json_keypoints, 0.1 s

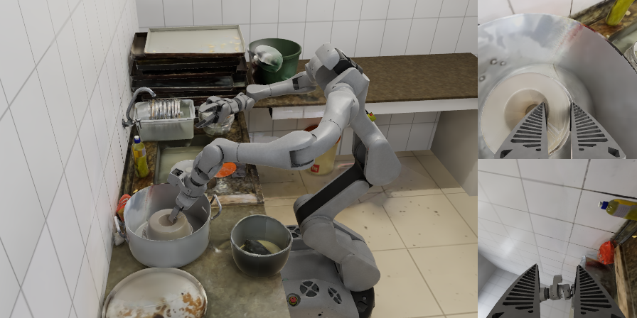R 521 -173 281, 66 74 16, 28 -4 -96, 69. L 633 249 100, 38 -28 -88, -56 -83 1, 45. Camera 517 1574 1254, -8 -82 -56, -100 10 0
{"right": {"points": [441.7, -261.3, 262.1, 508.2, -171.3, 324.4, 532.9, -174.6, 238.5]}, "left": {"points": [587.0, 282.3, 206.1, 614.6, 222.3, 100.7, 651.4, 276.1, 99.9]}}

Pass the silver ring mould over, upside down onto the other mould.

{"right": {"points": [441.7, -261.3, 261.9, 508.3, -171.4, 324.4, 533.1, -174.6, 238.1]}, "left": {"points": [587.8, 284.8, 199.4, 622.7, 235.6, 93.7, 645.4, 269.0, 93.4]}}
